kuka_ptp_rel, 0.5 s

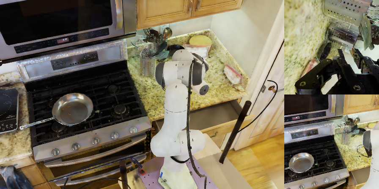R joints -21 25 -24 -126 130 131 -75, 545 -402 200, 90 -13 -41, 43 26 87, 26. Camera -499 485 1556, 56 -33 -76, -51 -86 0

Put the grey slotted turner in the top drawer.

PTP_REL {A1 2.38, A2 1.58, A3 1.43, A4 5.77, A5 4.69, A6 2.88, A7 -1.80}
GRIP(31.8)
